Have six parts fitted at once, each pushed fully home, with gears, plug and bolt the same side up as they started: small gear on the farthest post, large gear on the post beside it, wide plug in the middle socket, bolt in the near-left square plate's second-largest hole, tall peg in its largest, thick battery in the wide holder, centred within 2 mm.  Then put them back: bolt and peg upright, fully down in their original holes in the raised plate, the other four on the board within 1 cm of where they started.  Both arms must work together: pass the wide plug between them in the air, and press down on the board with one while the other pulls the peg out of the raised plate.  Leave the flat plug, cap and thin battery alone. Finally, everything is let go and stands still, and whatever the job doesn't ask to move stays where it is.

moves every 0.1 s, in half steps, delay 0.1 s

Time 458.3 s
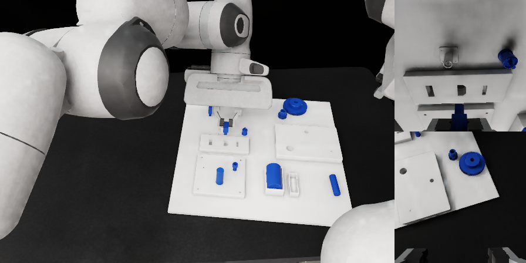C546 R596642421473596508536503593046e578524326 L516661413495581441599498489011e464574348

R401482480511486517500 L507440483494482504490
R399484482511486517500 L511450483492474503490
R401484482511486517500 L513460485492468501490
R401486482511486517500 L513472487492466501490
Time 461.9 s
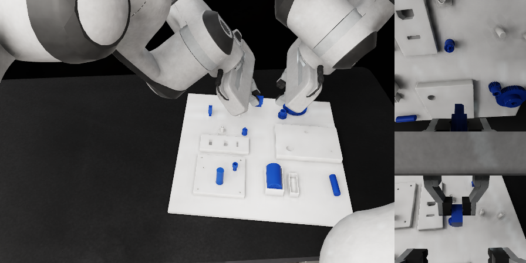C546 R545645421451587510518499598046e569524328 L534651422562578489518500598011e456548339

L502498496
hold
L496502502
L498502502
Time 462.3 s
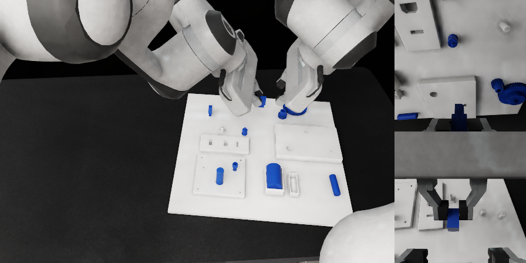C546 R544645420451587510518499598046e569524328 L534650421561578489518500598011e457547339

hold
hold
hold
hold
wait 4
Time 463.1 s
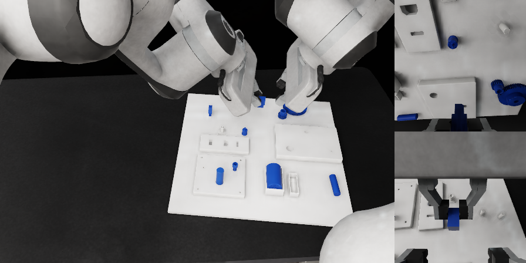C546 R544645420451587510518499598046e569524328 L534650421561578489518500598011e457547338

hold
R490510499
R480520500498502500500
R480520502
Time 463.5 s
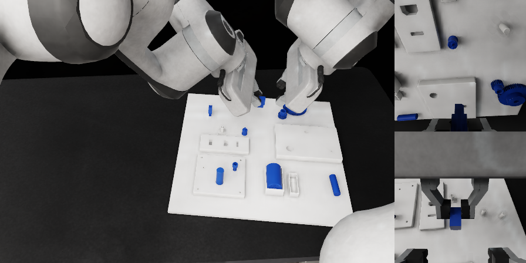C546 R544645420451587509518500598046e569523328 L534650421561578489518500598011e457547338

R474526504
R473530508500504498500
R473532510
R477530512
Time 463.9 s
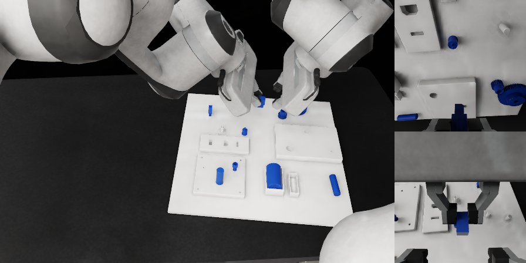C546 R542647418451587509518500598046e568523328 L534650421561578489518500598011e457547338

R479532514
R483532517
R483534517
R481534519
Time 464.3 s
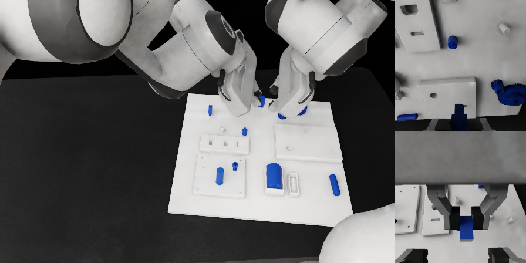C546 R540648418452587509518500598046e568524329 L534650421561578489518500598011e457547338

R479534518
R478534520
R482530521
R484526521
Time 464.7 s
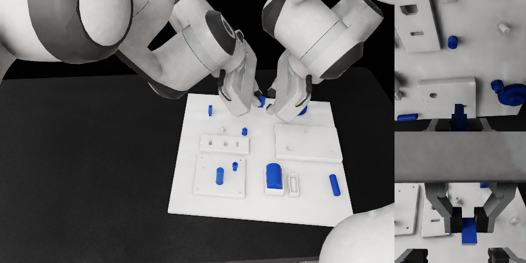C546 R539650418452587509518500598046e568525330 L534650421561578489518500598011e457547338

R486522521
R488520523
R488518521
R491514517
